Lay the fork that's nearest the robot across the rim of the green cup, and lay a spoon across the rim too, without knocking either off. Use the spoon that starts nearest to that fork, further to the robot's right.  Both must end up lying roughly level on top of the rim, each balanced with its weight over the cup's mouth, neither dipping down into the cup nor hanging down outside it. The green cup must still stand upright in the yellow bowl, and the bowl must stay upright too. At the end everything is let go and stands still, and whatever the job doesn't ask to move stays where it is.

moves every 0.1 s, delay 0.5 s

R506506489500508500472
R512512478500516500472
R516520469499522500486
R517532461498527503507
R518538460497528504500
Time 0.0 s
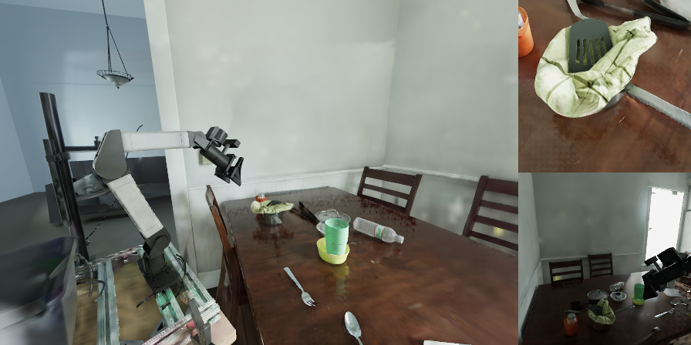C512 R468554440553564555572501430074

R518539460497529504500
R518537461497529504500
R518536461498529504500
R518537461498529503500
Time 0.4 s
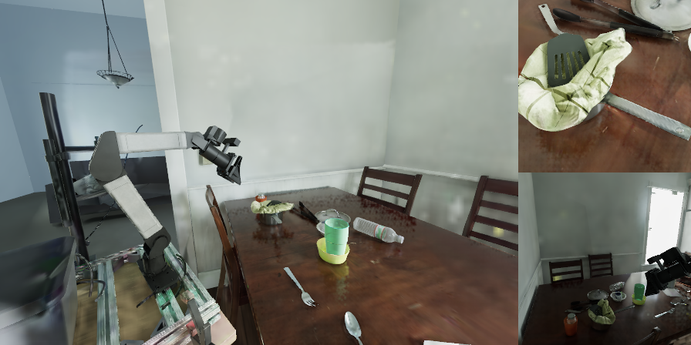C512 R472554435563561549561501420047

R517540461497529504500
R516544462497529505500
R517546462497529506500
R516547462497529506500
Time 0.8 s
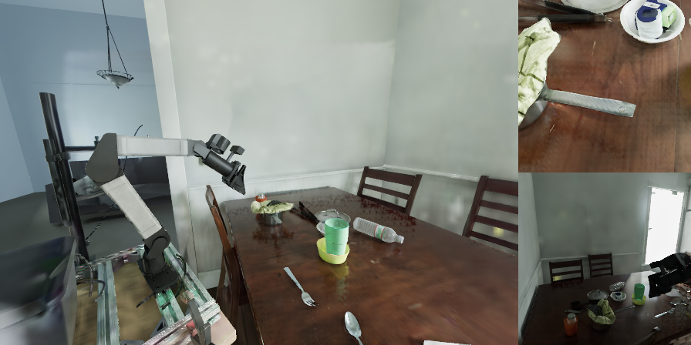C512 R479561425573561530537501407046

R515546462497529505500
R514545463497529505500
R514545463497529505500
R514545463498529505500
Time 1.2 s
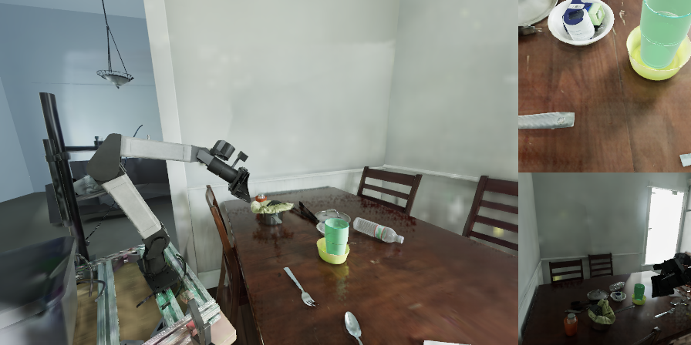C512 R487567415579560510511502401046

R513544463498529504500
R513541464498529503500
R514539466498529502500
R517535468499529501500
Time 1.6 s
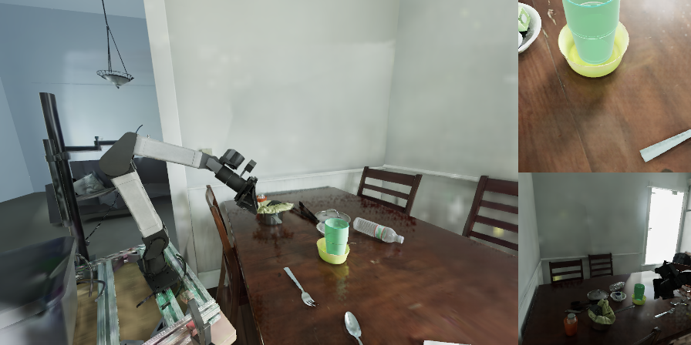C512 R494575406578561488484502401046

R521530469500529499500
R522527470500529498500
R519529470499529499500
R518531471499529500500
